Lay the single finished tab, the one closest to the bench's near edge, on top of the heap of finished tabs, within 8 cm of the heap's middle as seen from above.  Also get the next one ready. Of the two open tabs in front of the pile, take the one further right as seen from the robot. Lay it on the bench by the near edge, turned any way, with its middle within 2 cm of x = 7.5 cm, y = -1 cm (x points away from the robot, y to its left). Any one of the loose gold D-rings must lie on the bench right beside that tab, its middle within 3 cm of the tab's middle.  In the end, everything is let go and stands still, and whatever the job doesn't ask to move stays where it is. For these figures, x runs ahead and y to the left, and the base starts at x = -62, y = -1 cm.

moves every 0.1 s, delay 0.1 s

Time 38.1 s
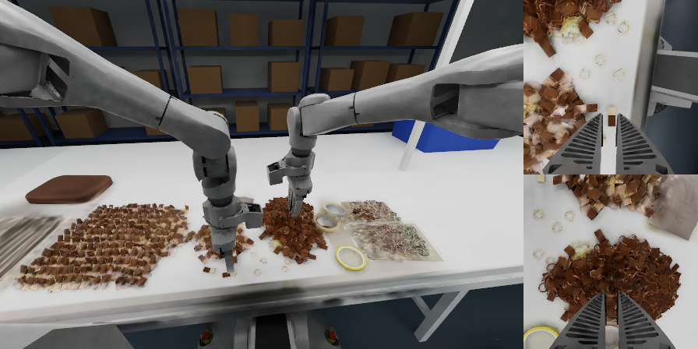C531 R530626393500599511480489597019e585525324 L479639348500600501522501402023e433493318 E500530

R499505505 L499502499
R499504505 L500502499
R499504504501499500500e496498501
R500504502e498496501
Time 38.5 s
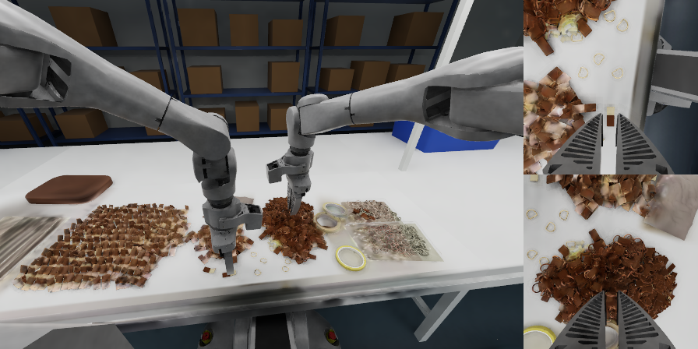C531 R530627395500599511481489597019e583526324 L479640348500600501522501402023e433493319 E500530

R498499502
R498499501
hold
hold
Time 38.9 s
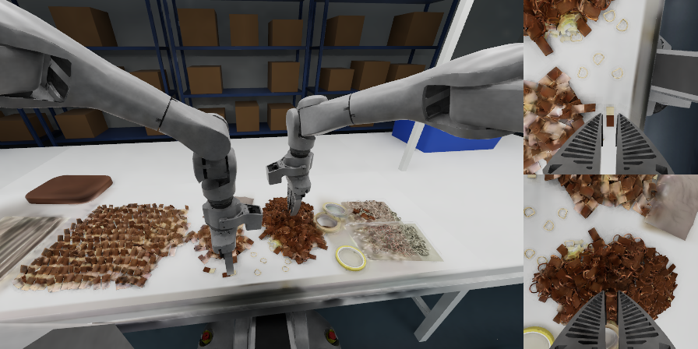C531 R530628395500599512480488597019e583525324 L479640347500600501522501402023e433493319 E500530

hold
R500502500 L500503501
R500504500 L499506501
R500503500 L499504500
R500505499 L500504501
R500506499 L500505501
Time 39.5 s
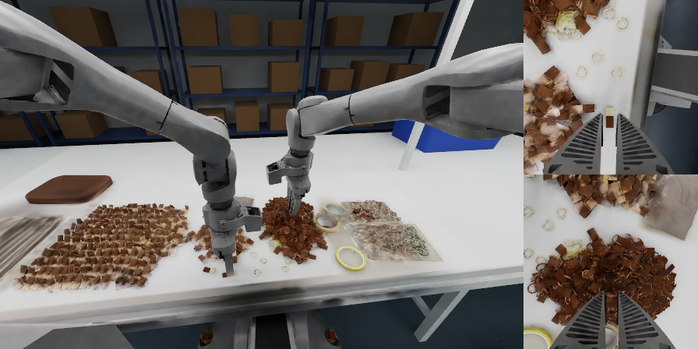C531 R530628396500599513480488597019e583525324 L479642347500600500522500403023e433494319 E500530

R500506498 L500505501
R500506498 L500504502
R500507498 L500504502
R500507498 L499503501
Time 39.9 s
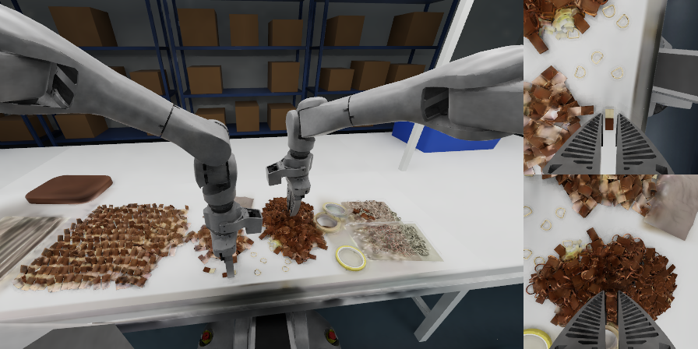C531 R529629396500599513480488597019e583526324 L479644347500600500522500403023e434496320 E500530

R501507499 L499503501
R501507499 L500502502
R501507499 L500501502
R500507499e497499501 L499500501
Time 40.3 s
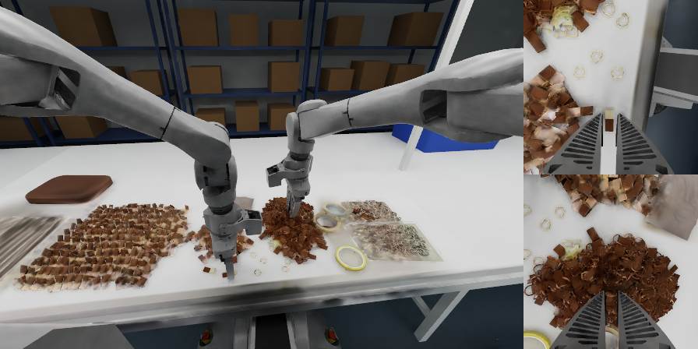C531 R529631396500599512480488597019e583526324 L479645347500600500522500403023e434496320 E500530

R500507499e497499501 L499499501
R499502501
R500500500 L500500500
hold
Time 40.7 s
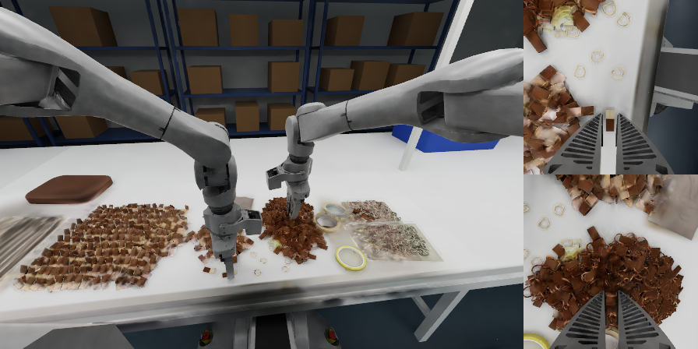C531 R530632396500599512480488597019e582526325 L479645347500600500522500402023e434496320 E500530

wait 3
L500501501
L500502501
L500503500
L500503500
L500502501
hold
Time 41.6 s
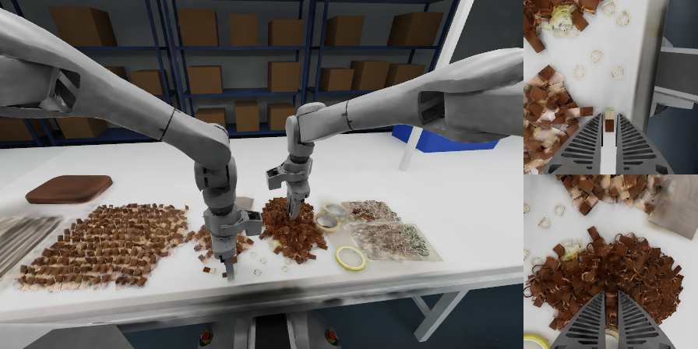C531 R530632395500599512480488597019e582526325 L479645347500600500522500402023e434497320 E500530

hold
hold
hold
hold
hold
L500501499
L500502500
hold
hold
L500500500
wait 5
L500501500
hold
hold
hold
hold
R500499501
hold
R500499500500500500514 L500501500500500500495
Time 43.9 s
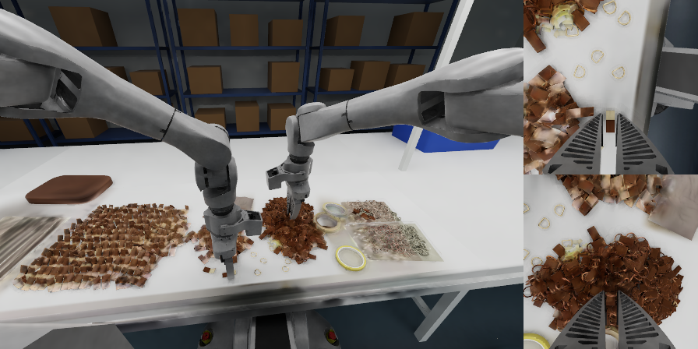C531 R530632396500599512480488597019e582526325 L479645348500600500522500402023e434497320 E500530

R500499500500500500510 L500501500500500500495
R500500500500500500506 L500501501500500500492
L500501501500500500492
L500500501500500500493
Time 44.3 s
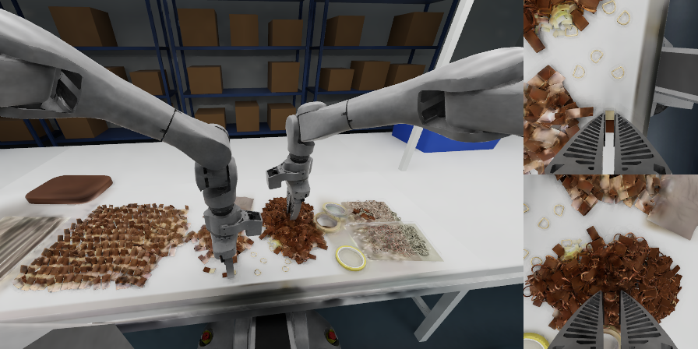C531 R530632396500599513480488597027e582526325 L479645347500600500522500402014e434497320 E500530

L500500500500500500495
L500500500500500500495
L500500500500500500495
R500494499 L505495500500494500506
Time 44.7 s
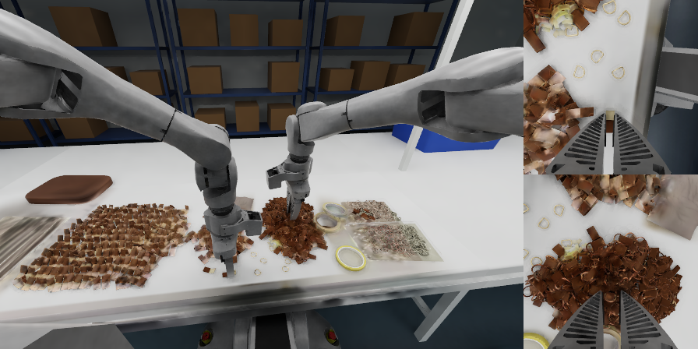C531 R530632396500599513480488597027e583526325 L479646348500600500522500402012e434497320 E500530

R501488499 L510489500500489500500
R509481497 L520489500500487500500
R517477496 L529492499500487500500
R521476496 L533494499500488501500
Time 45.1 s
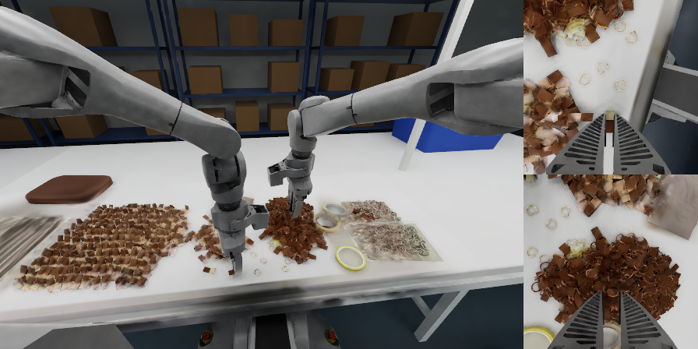C531 R532627394500599512479488597027e585523324 L486642348501600501537500407012e437497321 E500530

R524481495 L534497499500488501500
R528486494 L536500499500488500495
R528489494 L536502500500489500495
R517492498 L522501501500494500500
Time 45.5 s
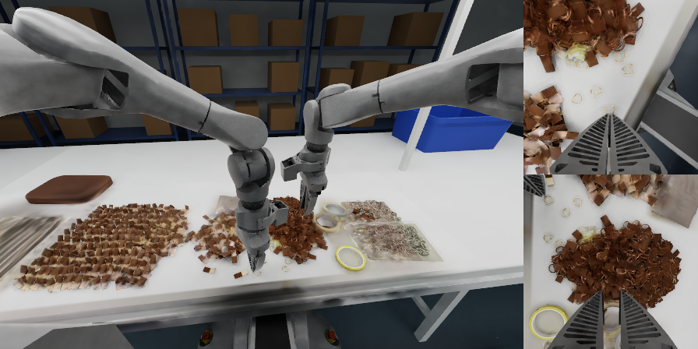C531 R543621390500599511480489597027e595517321 L501641347500600500555500417000e448498323 E500530

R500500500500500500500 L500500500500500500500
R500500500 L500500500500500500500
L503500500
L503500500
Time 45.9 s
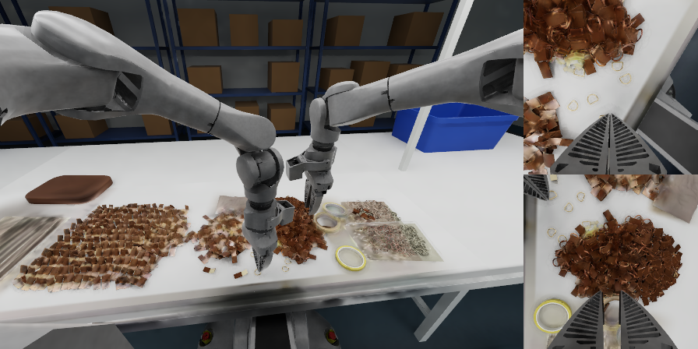C531 R544621390500599511480489597027e597516319 L502641348500600501556501417000e451498323 E500530

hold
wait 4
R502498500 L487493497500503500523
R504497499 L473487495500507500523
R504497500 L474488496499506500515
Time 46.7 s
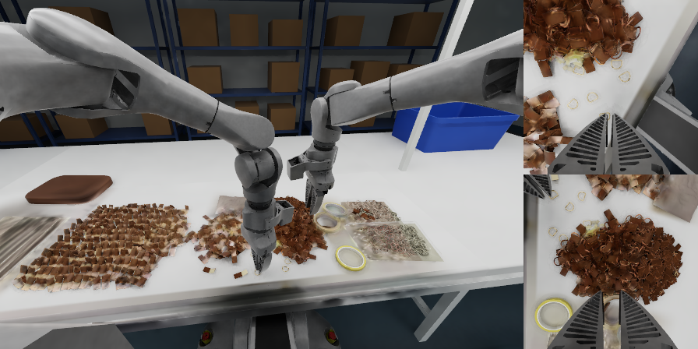C531 R545620389500599511480489597027e598516319 L500640347500600501554501416014e449498323 E500530

R509498499 L475497496499505500500
R512498497 L474503496500505500500
R512498497 L475505494500505500500
R509498498 L481504496499504500500
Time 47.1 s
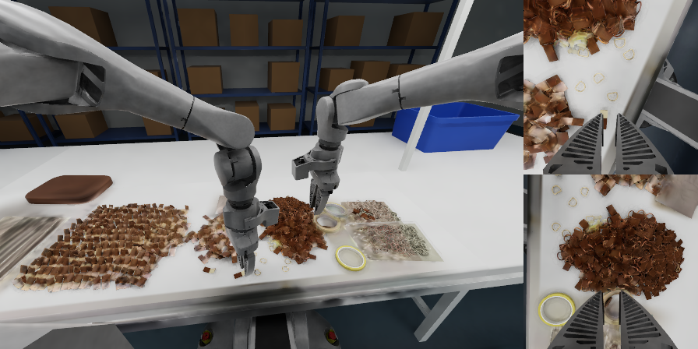C531 R548620388500599511480489597027e601515317 L490639345500600500547500412022e440496321 E500530

R510498498 L489502497
R511499498 L495501498
R510499499 L497501498
R508499499 L497500499
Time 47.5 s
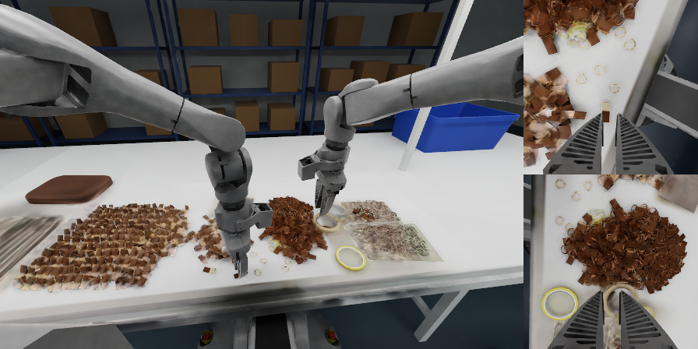C531 R553619387500599511480489597027e604514315 L487640345501600500545499411022e436496321 E500530

R507499499 L498500499
R504499499 L498500499
R504500500
R505500499 Le503494499
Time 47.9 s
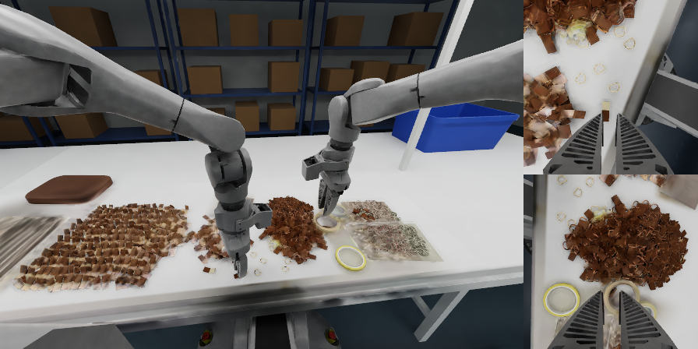C531 R555619387500599511480489597027e606514314 L486640344500600499544499410022e436496321 E500530

R506500499e504494497 Le504494499
R505499500e502494498 L503499502
R500497502
R498499501
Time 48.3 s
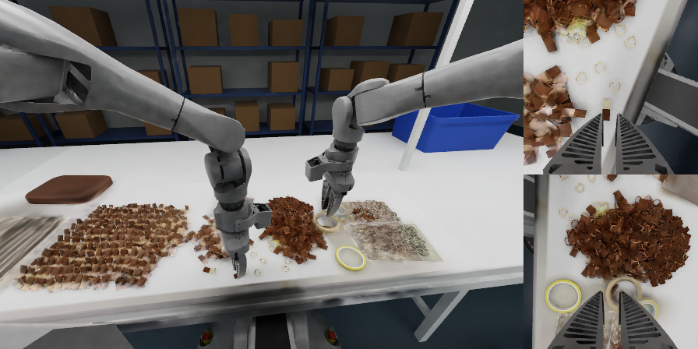C531 R557619386501599511480489597027e607513313 L486640344500600500544500410022e437495320 E500530

hold
hold
hold
hold
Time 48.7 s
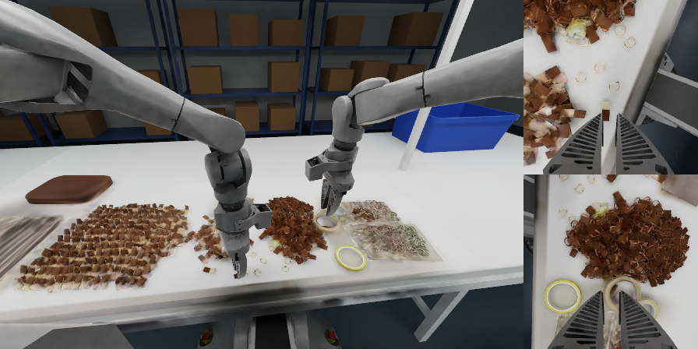C531 R557619386500599511480489597027e607512313 L486640344500600500544500410022e437495321 E500530

hold
L502502503
L503504505500502500500
L503506508
L504506507500502500500
L502504505
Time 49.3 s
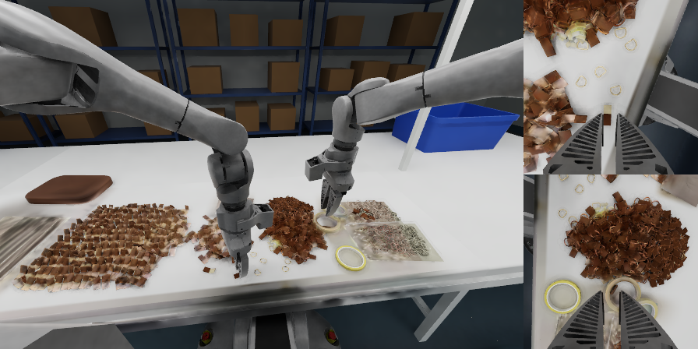C531 R557619386500599511480489597027e607512313 L488642346501600499543499409022e439496321 E500530

L500504502
L499506502
L499506501
L500505501
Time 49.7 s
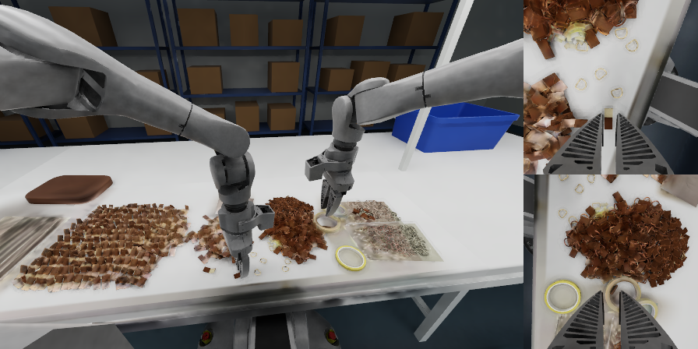C531 R557619386500599511480489597027e607512313 L488643347500600499542499409022e440498322 E500530

L499505502
L499505503
L499504502
L499503502
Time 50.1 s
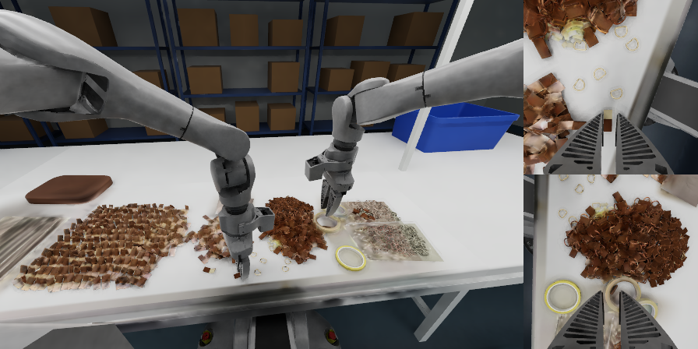C531 R557619386500599511480489597027e607512313 L488645347501600499542499409022e440499322 E500530

L499502502
L499501502
L499501502
L499501502
L499501502
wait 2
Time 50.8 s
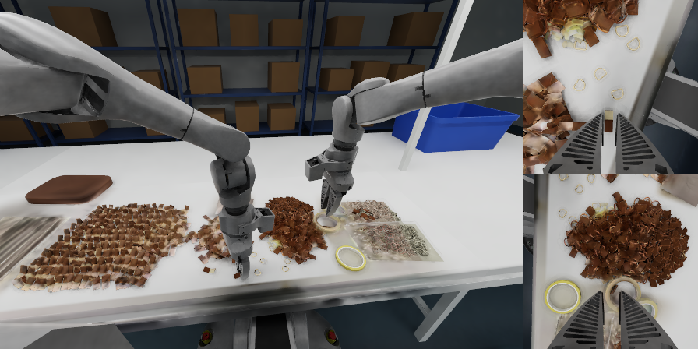C531 R557619386500599511480489597027e607512313 L488645347500600499542499409022e440499322 E500530

hold
hold
L500502500
hold
hold
L500500500
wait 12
L500501500
hold
hold
hold
hold
L500501500500500500495
L500501500500500500495
L500501499500500500492
L501501498499500500492
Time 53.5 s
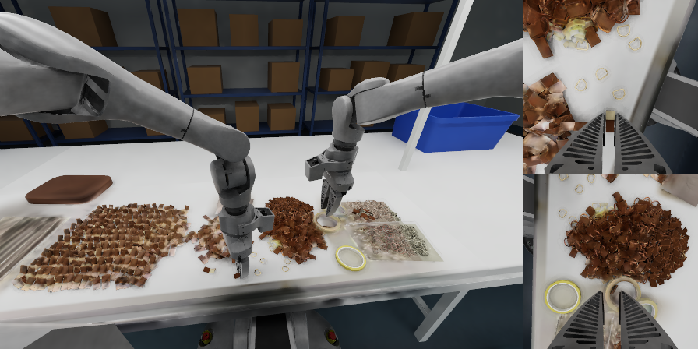C531 R557619386500599511480489597027e607512313 L488645348500600500542500409016e440499322 E500530

L501501498499500500494
L501501498499500500495
L501501498500500500495
L501501498500500500495
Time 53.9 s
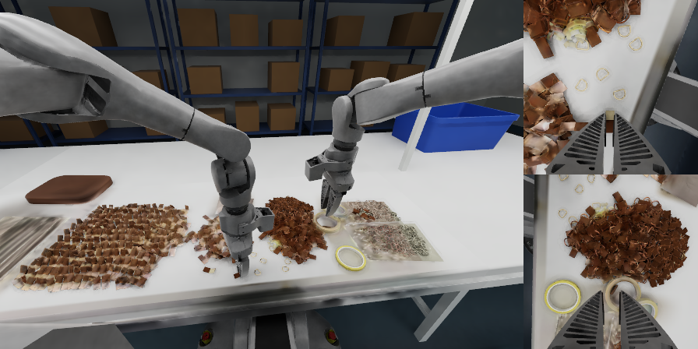C531 R557619386500599511480489597027e607512313 L488646348500600500542500409012e441499322 E500530

L503496498500497499506
L506491498500494499500
L518488500500491500500
L529487502500491500500
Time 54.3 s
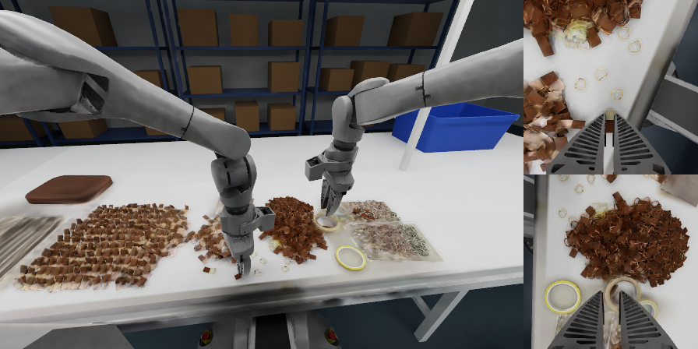C531 R557619386500599511480489597027e607512313 L490644346500600499548499412012e441498322 E500530

L524491503501494500500
L520496503501495500500
L521499502500495500500
L520501501500495500500
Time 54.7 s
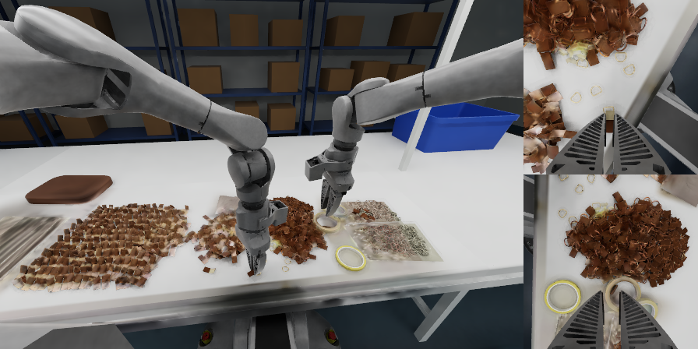C531 R557619386500599511480489597027e607512313 L499641347500600500556500417012e448498323 E500530

L517501500501496500500
L512500500
L508503500500497500500
L506505500500496500500
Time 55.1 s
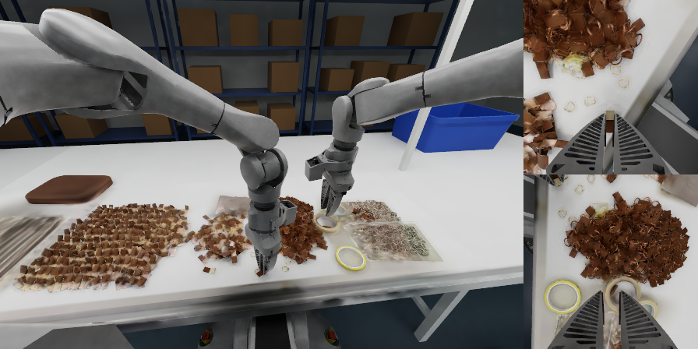C531 R557619386500599511480489597027e607512313 L505642347500600500560500420012e454498323 E500530

L505505500500497500500
L505504499499497500500
L504504499
L503505500
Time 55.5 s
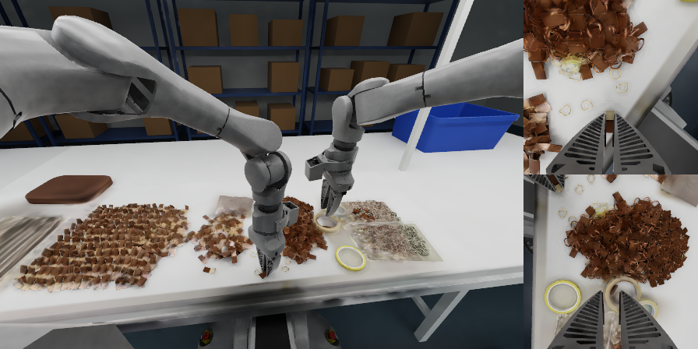C531 R557619386500599511480489597027e607512313 L507644347500600500564500423012e456500324 E500530

L501505500
L500503500e496505502
Le496503501
hold
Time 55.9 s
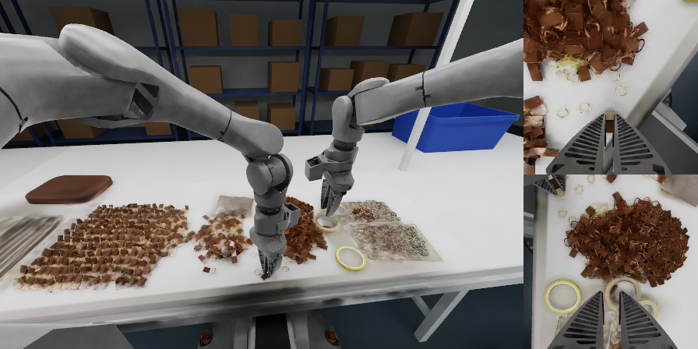C531 R557619386500599511480489597027e607512313 L507645347500600500564500423012e456502324 E500530

hold
hold
L499500500500499500514
L499500500500499500507
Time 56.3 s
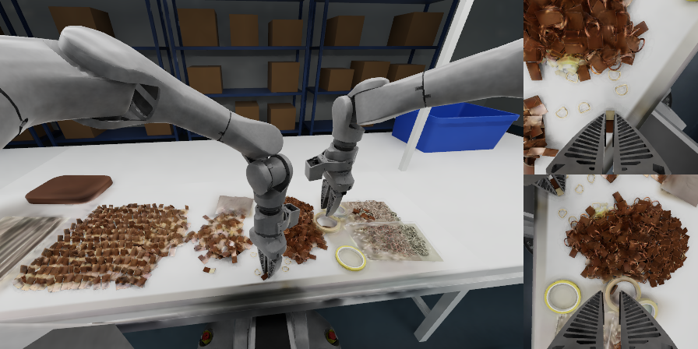C531 R557619386500599511480489597027e607512313 L507645347500600500564500423014e456502324 E500530

hold
hold
hold
hold
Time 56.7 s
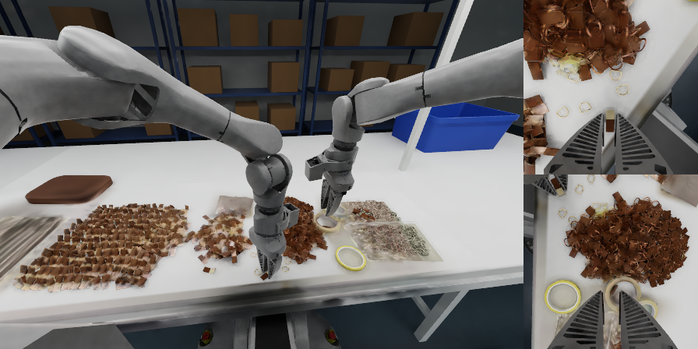C531 R557619386500599511480489597027e607512313 L507645347500600500565500424019e456502324 E500530

hold
L500496500
L500491500
L498488510501501500508
L496489517501501500508
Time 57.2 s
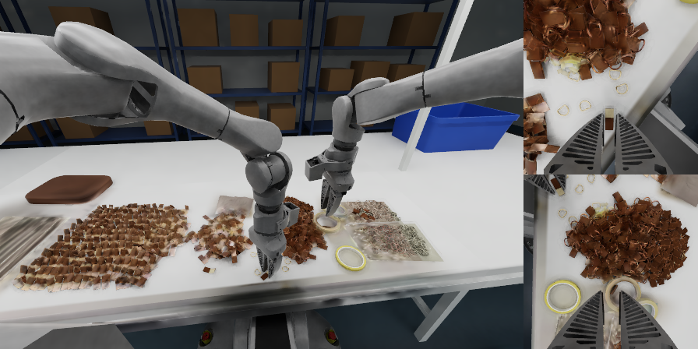C531 R557619386500599511480489597027e607512313 L507643347500600500565500424021e455501324 E500530

L496491519500500500505
L496495516
L497498513
L498500510
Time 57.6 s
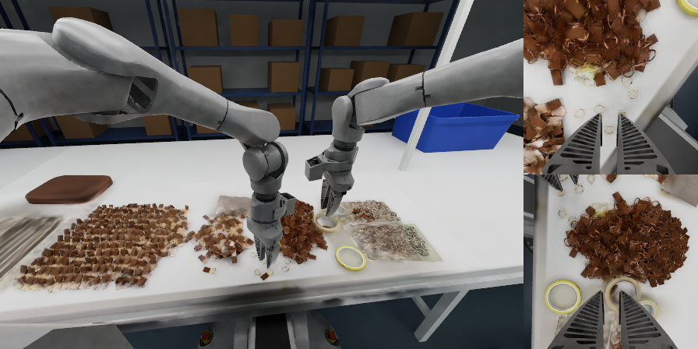C531 R557619386500599511480489597027e607512313 L505640354500600500565500424026e455500324 E500530

L499501508
L499501506
L499500506
L499500507
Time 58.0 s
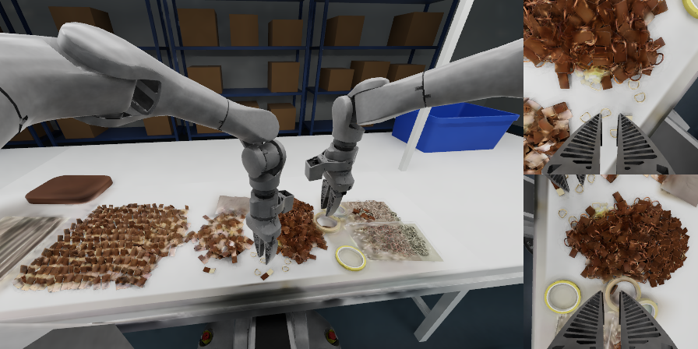C531 R557619386500599511480489597027e607512313 L504641357500600500565500424026e456501324 E500530

L499501506
L499501504
hold
hold
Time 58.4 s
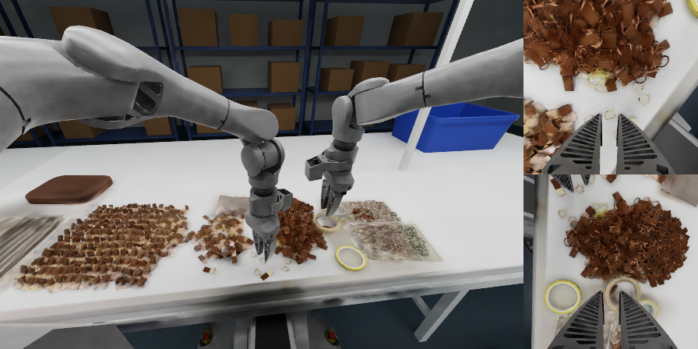C531 R557619386500599511480489597027e607512313 L504641359500600500565500424026e457502324 E500530

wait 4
L500503500
L500506500
L500505500
L501505500
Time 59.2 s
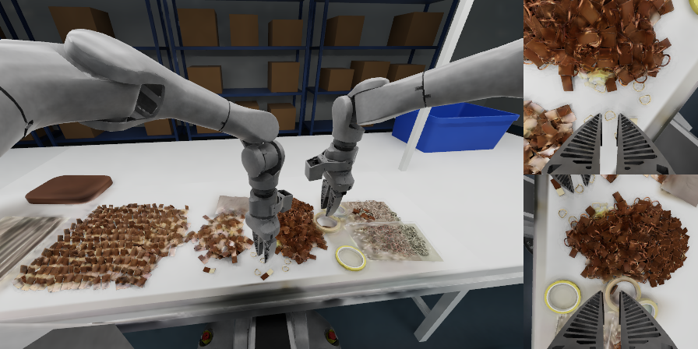C531 R557619386500599511480489597027e607512313 L504642359500600500564500423026e457503324 E500530

L500507501
L500507501
L500505500
L500505500e505498499
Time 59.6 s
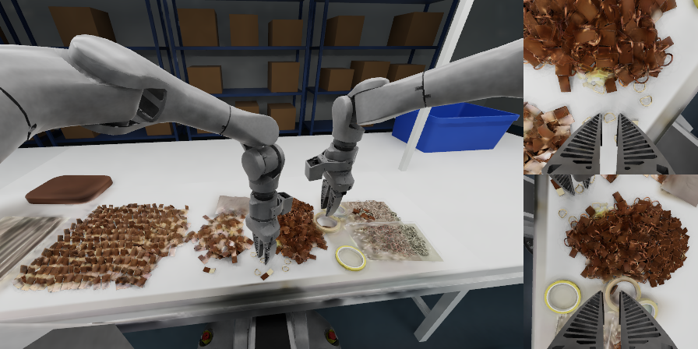C531 R557619386500599511480489597027e607512313 L504644359500600500564500423026e457504324 E500530

L499504501e505498499
L502501502
L502501501
L501502501
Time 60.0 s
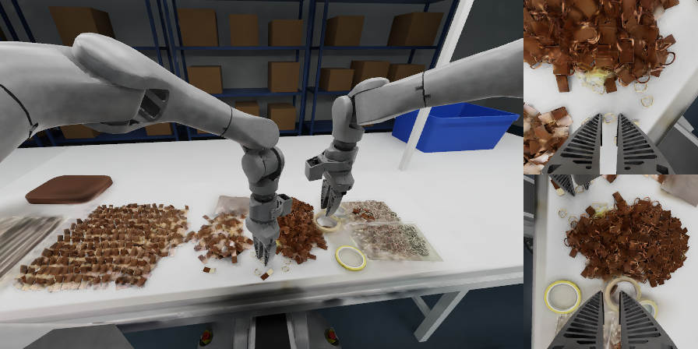C531 R557619386500599511480489597027e607512313 L504645359500600500564500423026e459504324 E500530

hold
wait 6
L499501501501500500495
L499501501501500500495
L500501501500500500492
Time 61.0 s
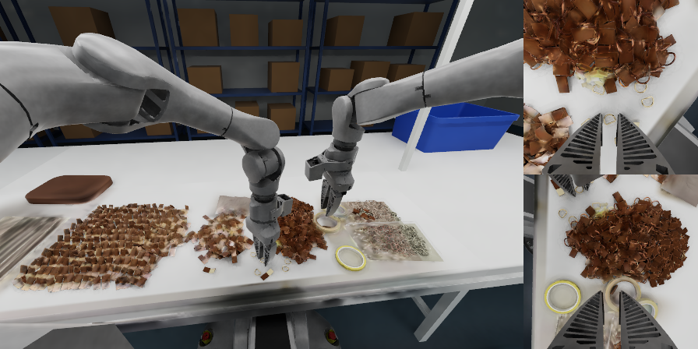C531 R557619386500599511480489597027e607512313 L504645359500600500564500423024e459504324 E500530

L499501501500499500492
L499501500500499500492
L499501500500500500495
L499501500500500500495
